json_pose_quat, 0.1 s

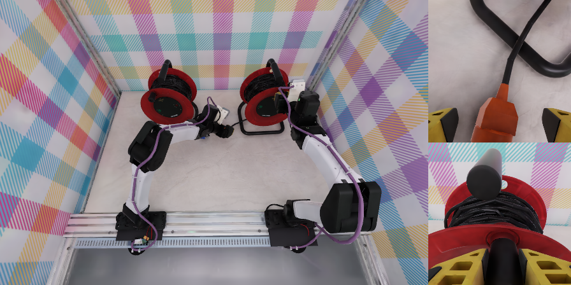R 432 -280 284, 96 9 -25, 9 -100 0, 26. L 438 -55 52, 47 -58 -67, -65 -74 19, 69. Camera -124 -1 858, 50 0 -86, -1 -100 -1
{"right": {"position": [0.432, -0.280, 0.284], "rotation": [0.027, -0.791, -0.035, -0.610], "gripper": 0.026}, "left": {"position": [0.438, -0.055, 0.052], "rotation": [0.221, 0.867, -0.287, 0.342], "gripper": 0.069}}

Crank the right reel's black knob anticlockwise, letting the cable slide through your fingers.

{"right": {"position": [0.430, -0.279, 0.277], "rotation": [0.028, -0.799, -0.036, -0.599], "gripper": 0.013}, "left": {"position": [0.429, -0.055, 0.088], "rotation": [0.232, 0.853, -0.291, 0.366], "gripper": 0.070}}
